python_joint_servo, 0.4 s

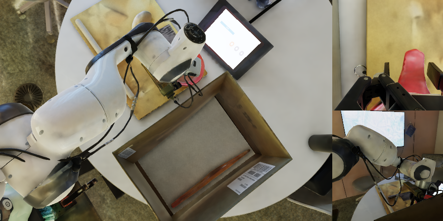R joints 4 67 7 -56 -5 108 7, 696 104 65, -26 -2 -96, -4 100 -1, 59. Camera 555 -66 933, 11 7 -99, 85 -53 5
arm.servo_j([0.075, 1.161, 0.126, -0.976, -0.089, 1.878, 0.120])
arm.gripper.move(0.059)

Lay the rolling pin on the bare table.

arm.servo_j([0.073, 1.152, 0.131, -0.981, -0.087, 1.873, 0.119])
arm.gripper.move(0.058)
